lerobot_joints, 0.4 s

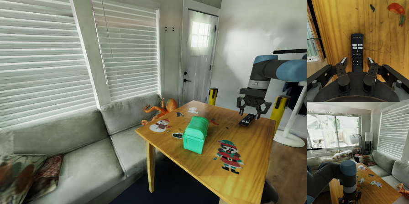R joints -227 -80 132 -141 -90 -129, 381 -211 41, 0 0 -100, 99 -13 0, 57. Camera 342 529 356, 69 -63 -36, -69 -72 -5
{"j1.pos": -226.9, "j2.pos": -80.4, "j3.pos": 131.8, "j4.pos": -141.2, "j5.pos": -89.9, "j6.pos": -129.5, "grip.pos": 66}

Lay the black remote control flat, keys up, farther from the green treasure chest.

{"j1.pos": -226.9, "j2.pos": -90.7, "j3.pos": 125.9, "j4.pos": -125.3, "j5.pos": -89.9, "j6.pos": -129.5, "grip.pos": 83}
